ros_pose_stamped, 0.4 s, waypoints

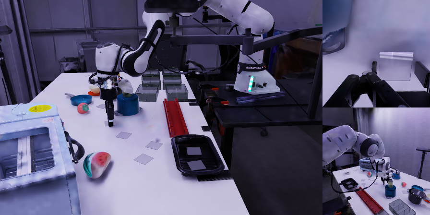R 678 197 10, 1 0 -100, -20 98 0, 62. Camera 500 1313 534, -4 -92 -38, -100 5 0
pose: {position: {x: 0.6783, y: 0.1973, z: 0.0095}, orientation: {x: -0.099, y: 0.995, z: 0.000, w: 0.006}}
gripper: {position: 0.0616}

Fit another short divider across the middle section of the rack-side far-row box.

pose: {position: {x: 0.6793, y: 0.1984, z: 0.0102}, orientation: {x: -0.099, y: 0.995, z: 0.000, w: 0.007}}
gripper: {position: 0.0354}
